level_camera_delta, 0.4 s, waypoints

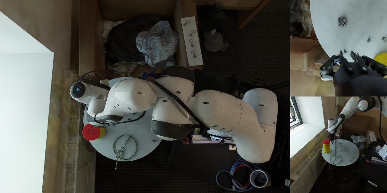R -272 1072 137, 2 100 -1, 20 -1 -98, 39. Camera 1011, 0 99 15, 100 0 0

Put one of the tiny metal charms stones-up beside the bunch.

R495515501501500502501
